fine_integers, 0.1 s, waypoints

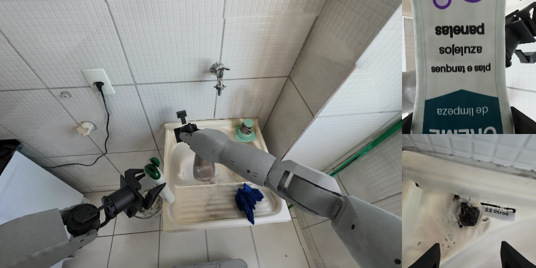R 710 86 61, 62 14 -77, 22 -97 0, 50. L 407 177 231, 63 -69 -37, 74 67 1, 72. Base. Head -5 55. Camera 166 55 784, 59 -6 -81, -9 -100 1
70981,8629,6056,-28663,-3254,-10314,5034,40666,17743,23135,8066,18132,-5408,7212,0,0,0,-852,9528

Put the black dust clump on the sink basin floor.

71390,8720,4300,-28705,-3253,-10389,4995,40739,17750,23208,8007,18056,-5269,3190,0,-3,-2,-853,9528
